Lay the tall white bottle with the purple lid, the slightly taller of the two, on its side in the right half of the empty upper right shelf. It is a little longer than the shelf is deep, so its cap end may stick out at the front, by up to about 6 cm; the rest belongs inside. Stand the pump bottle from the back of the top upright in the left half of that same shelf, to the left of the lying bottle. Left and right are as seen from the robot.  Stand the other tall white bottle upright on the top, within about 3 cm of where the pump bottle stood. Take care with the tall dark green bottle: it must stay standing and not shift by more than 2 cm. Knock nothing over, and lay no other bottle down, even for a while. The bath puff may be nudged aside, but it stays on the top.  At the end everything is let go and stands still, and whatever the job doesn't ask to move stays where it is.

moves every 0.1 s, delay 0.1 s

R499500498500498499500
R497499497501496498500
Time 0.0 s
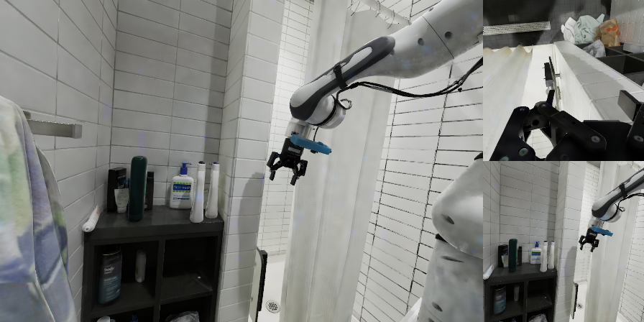C504 R539531417483598505405485473088e611436315

R496499496501494498500
R495498495501493497500
R495497494502491496500
R494496493502489495500
R491494490503484493500
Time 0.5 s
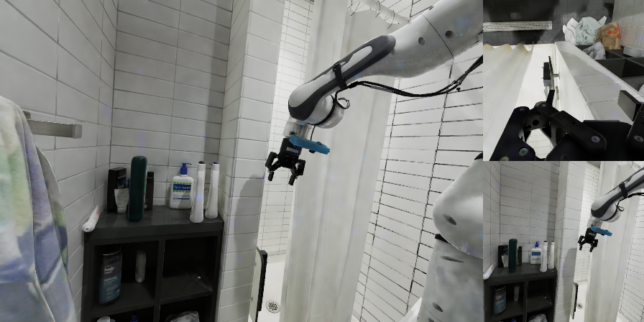C504 R536531415485599505406487467088e611436315

R489492487503481491500
R487490486503478490500
R485489486503476490500
R486490488503477490500
R487491490503478490500
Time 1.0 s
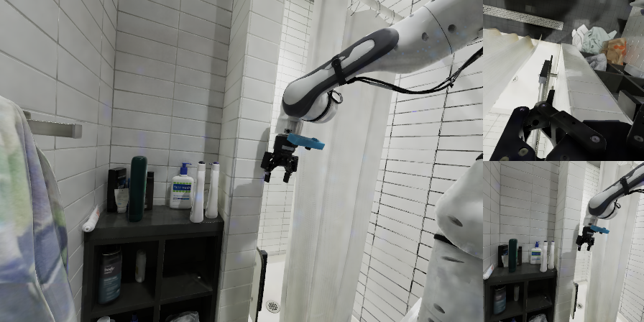C504 R531529410493599507416498445088e611436314

R488492492503480491500
R488493493502481491500
R489493493502481491500
R489492494502481491500
R488492494502481491500
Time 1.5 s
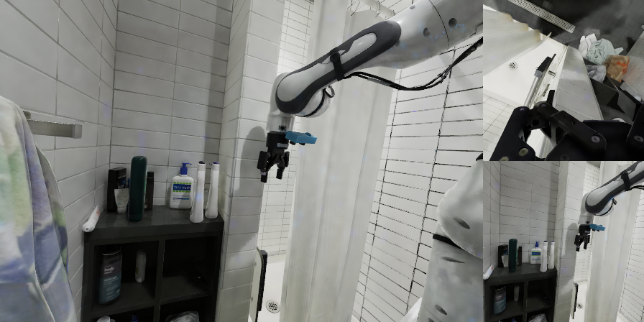C504 R527528406501599511432508427088e610436315

R487491494502481491500
R486491493502480490500
R485491493502479490500
R484491493503477489500
R483490494503476489500
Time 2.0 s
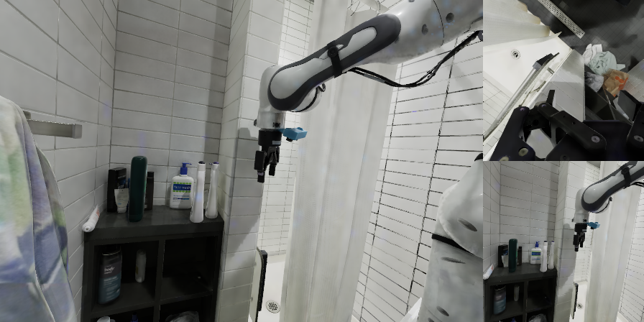C504 R521526402507598516453517414088e608435316

R481490494503475488500
R480489494503475488500
R479489494502475487500
R478489495502474487500
R477488496502474487500
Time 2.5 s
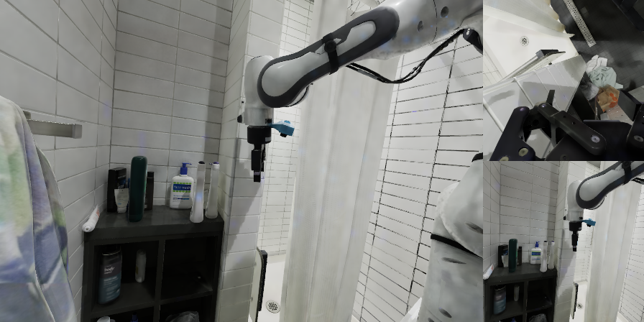C504 R514524398514596524484526405088e605435318

R476488497502474487500
R475488498502475487500
R474488499502475487500
R473487501502475487500
R472487503501475487500
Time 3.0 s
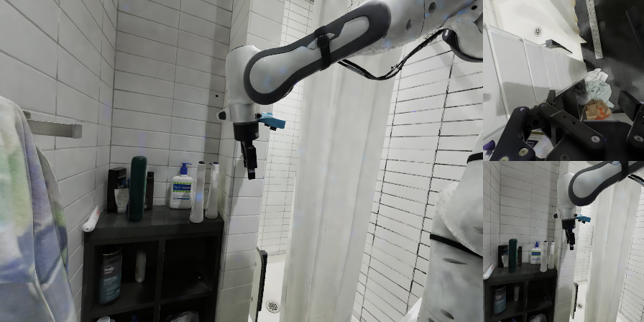C504 R506521395519593533519529406088e600435322

R470486505501475487500
R469486506501475486500
R467486509500475486500
R466486511500475486500
R464486516499475486494
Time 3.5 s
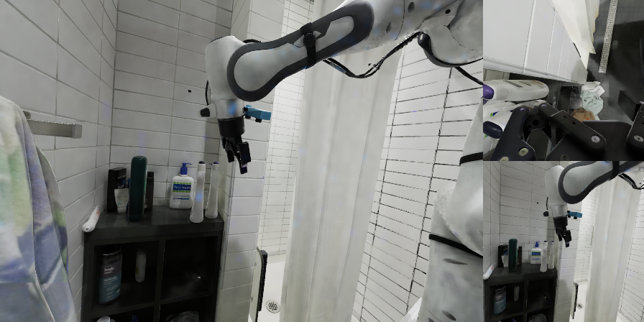C504 R497518395520589540549526417088e593436326

R463485520498476485494
R463485524498476485492
R463486528497476485500
R465487531497476486494
R467487533496476487500
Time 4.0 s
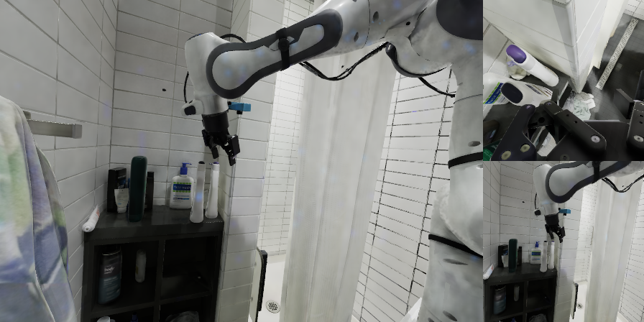C504 R484513403521586547578514439079e583439334

R472487535496475487492
R476487538495475488495
R482489540495477489500
R486492540496479491500
R491494530497486494500
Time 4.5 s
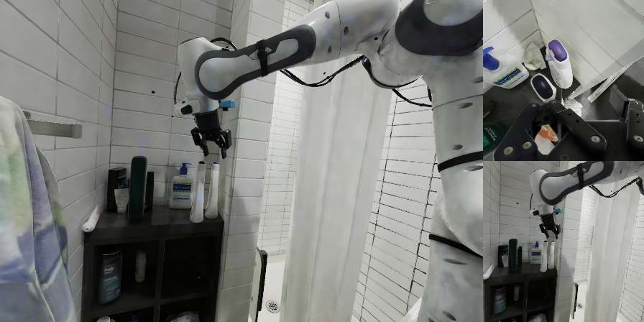C504 R475511414519586548594499466071e575442341

R492497527498488496500
R492498525498489497500
R492498523499491498500
R493498523499493499500
R493499521499494500500
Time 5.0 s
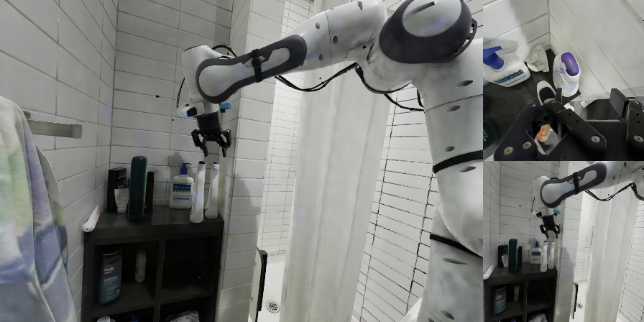C504 R474511422518586548597492478071e573444344

R494499519500495500500
R494499517500496500500
R494499516500496500500
R494500516500497501500
R494500516
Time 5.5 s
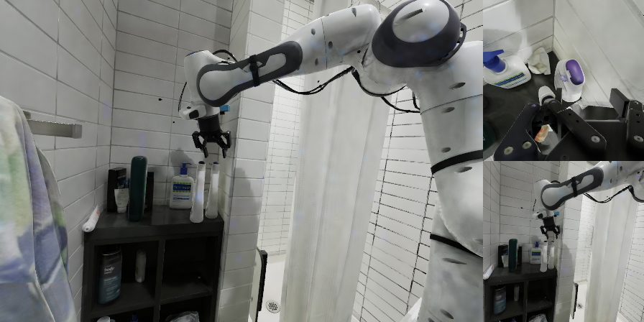C504 R474512426517586547598490482071e572445346

R495500515
R495498512
R495497510
R495496508
R496495508
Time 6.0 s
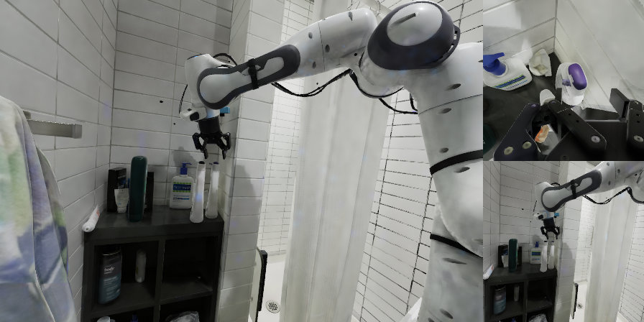C504 R473513428517587547598491482071e571446348

R496495508
R497496507
R498498505
R498500502
hold
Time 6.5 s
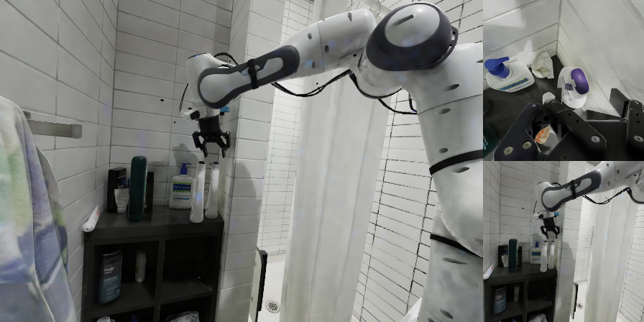C504 R472512430515587548598492484071e571446348

hold
hold
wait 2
R499504500500503500495
R498507500499506500495
R497512501498510501492
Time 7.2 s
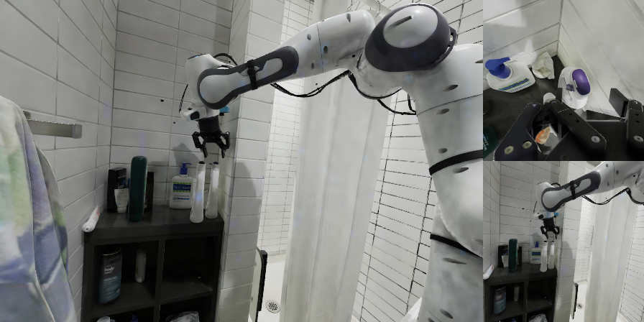C504 R472513430515587548598492484067e570447349

R496515501497513501495
R499520503497513500494
R501524504497511500500
R503523504498509500500
R505520504499507500500
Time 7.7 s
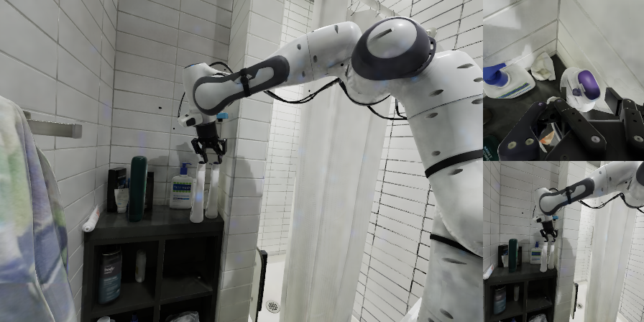C504 R471519433519588545597492475059e567450352

R504514502499505500500
R503510501500504501500
R502506500500503501500
R501503499500503502500
R502502498500503502500
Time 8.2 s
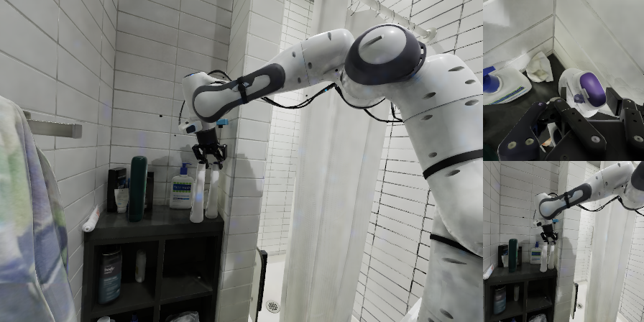C504 R472524435521588543596491473059e565451354

R502502498500503501500
R502502498500503501500
R502502497500503501500
R502502497
R502502497
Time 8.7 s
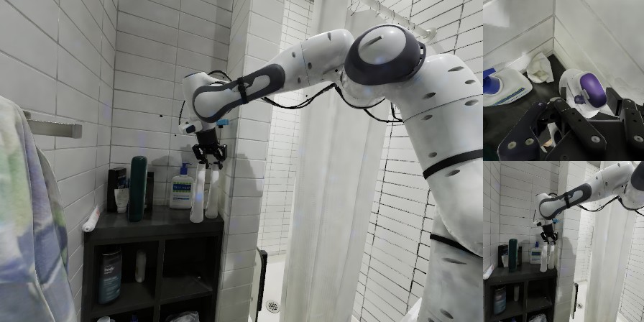C504 R472524435521588543596491472059e565451354

R502502497500501500460
R502501497500501500460
R501501497499500500460
R501500498499500500460
R501500498499500500460
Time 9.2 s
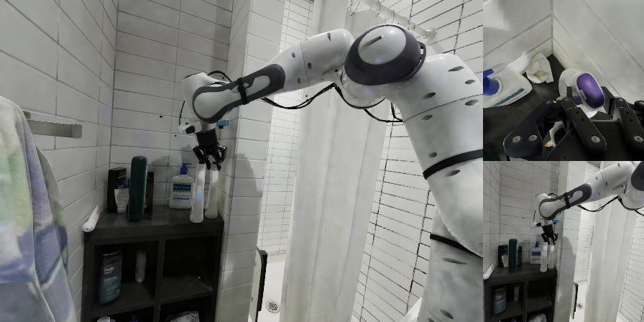C504 R472524435521588543595492470044e565451354

R501500498499500500460
R501500498500500500460
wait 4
R502493497
R503487495
R503482495
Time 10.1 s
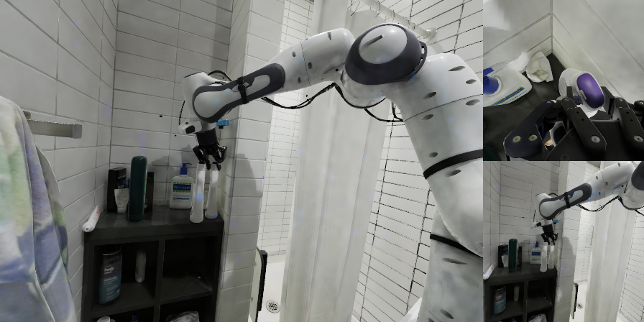C504 R472524434521588542595492470043e565451353

R504478495
R505480498
R505483499
R505487501
R504490502
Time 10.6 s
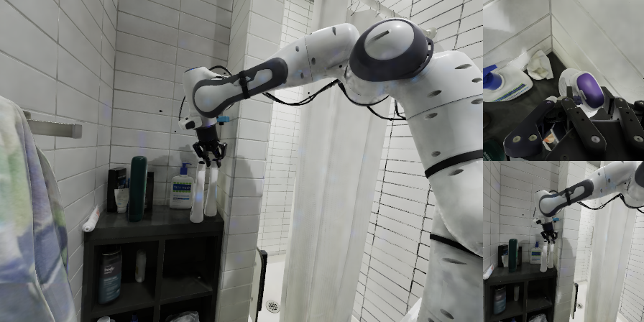C504 R472521432520588542595493470043e566450352

R504491502
R504491502
R503491502
R502492502
R500495503
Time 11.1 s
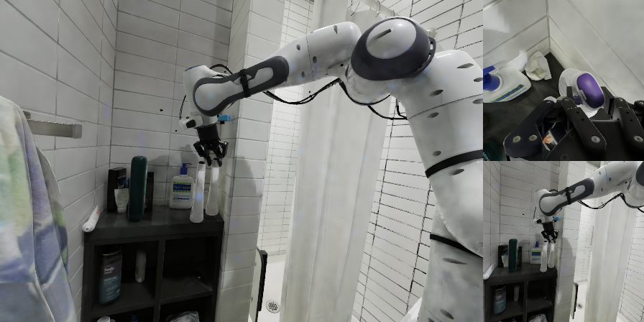C504 R473520432521588542595492469043e567449352

R499497503
R498499503
R498500503
R498501503
R498501502
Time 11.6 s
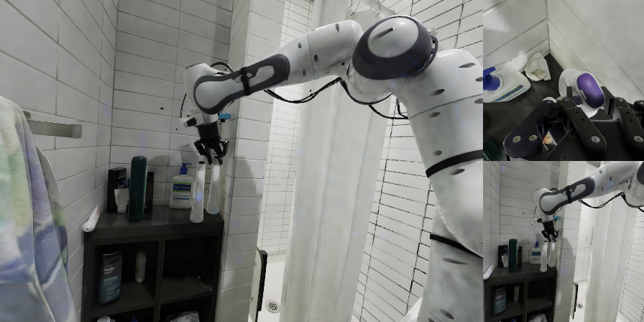C504 R473518432521588543595492470043e567449351

R498502502
R498502502
R498502501
R498502501
hold
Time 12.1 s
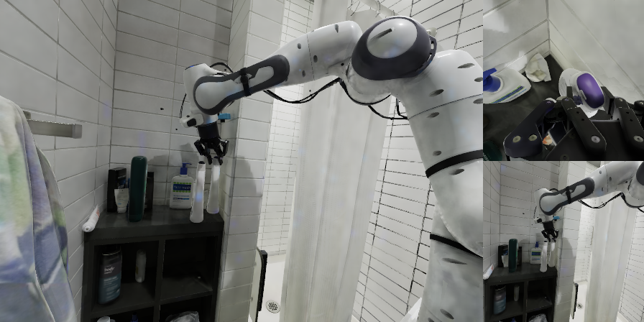C504 R473519432521588543595492470043e567449351

hold
hold
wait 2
R503499492
R505499484
R508499476500502500490
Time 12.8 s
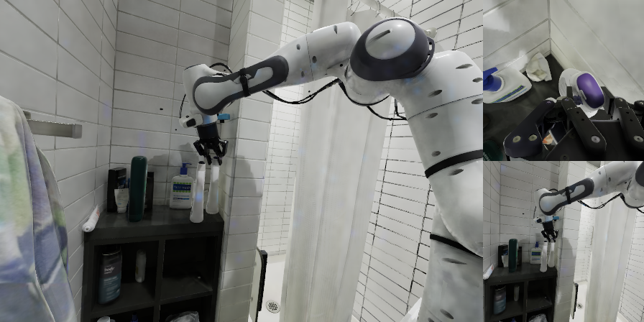C504 R473519432521588543595492470043e567450352

R512499471500503501490
R515499466500505501490
R518500463500507502490
R519501459500508502490
R519502457500509502490
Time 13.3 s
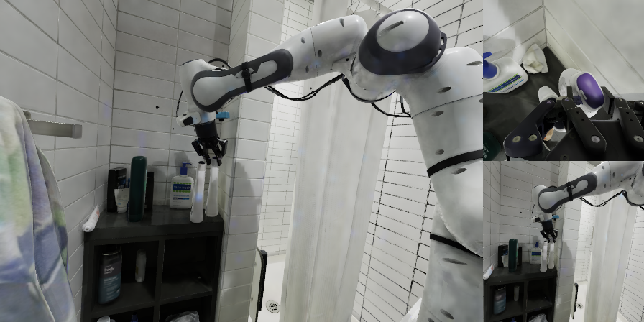C504 R473519425522588542595492469043e568448349

R521504453500510503490
R521505450500511503490
R523506447501512504490
R523507445501513504490
R522506454501511503490
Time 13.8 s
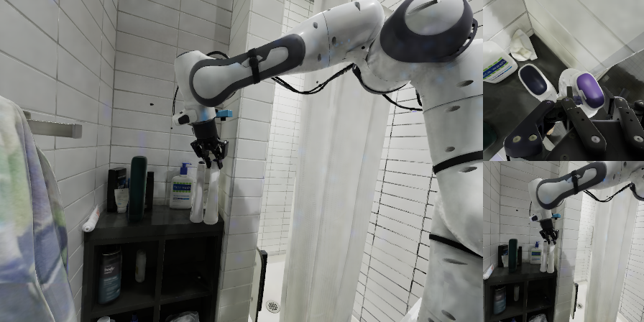C504 R476520409524588540591494459043e572444343

R522507455502512504490
R521509454502513504490
R522512450502514505490
R519509460502512504490
R518513461504512505490
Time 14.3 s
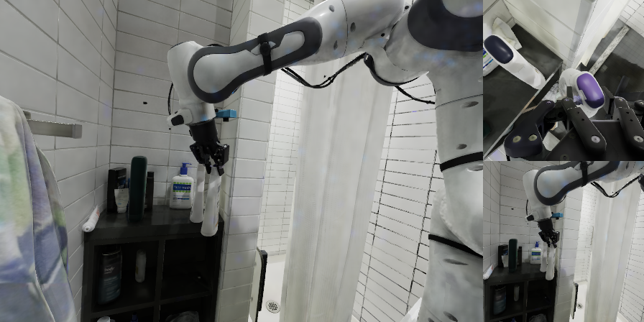C504 R479523393526588539585498448043e576441337

R517516461506513506490
R516518461507513507490
R511525464510512509490
R507531469514511511490
R502538482518510512490
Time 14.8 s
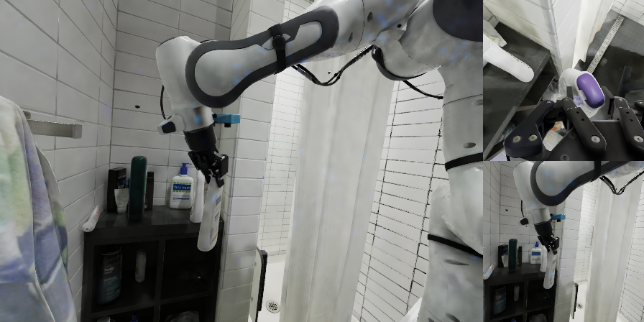C504 R482529380527587542578506437043e578440333

R500543491520508513490
R499548498519507513490
R498551502518507513490
R500541502512506510490
R501542501510506510490
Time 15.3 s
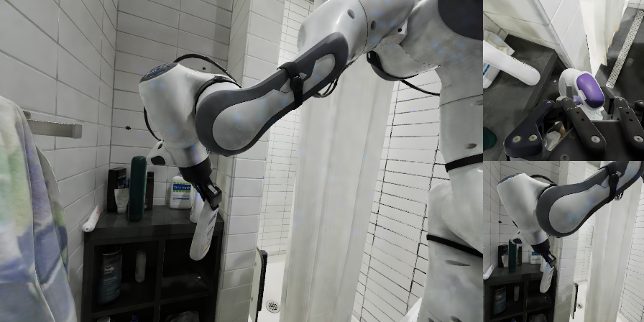C504 R480543377521577560570531435043e575441332

R501543500508506511490
R502538500507505511490
R500542500508504511490
R497545501509503511490
R496542502508503511490
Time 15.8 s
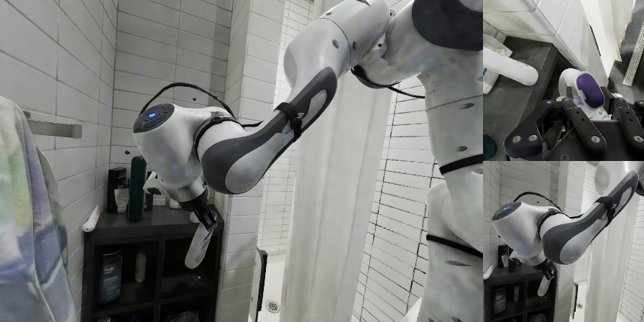C504 R479556378518573566563543436044e569444335

R493545503508502511490
R491546505510502511490
R491542506509501510490
R490544506510502511490
R487545508511502512490
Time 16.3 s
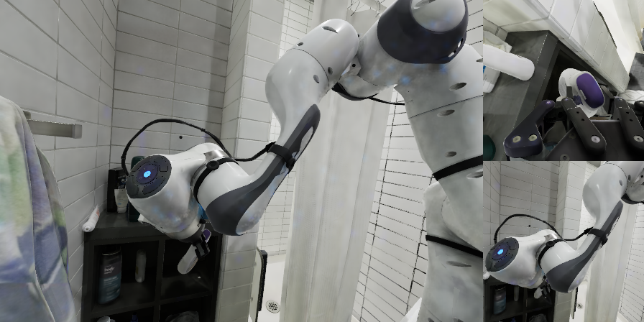C504 R475571379511565575557558441044e560450338

R489538508510502511490
R492541510511503512490
R495541513512504514490
R498531511511504512490
R502534512511505513490
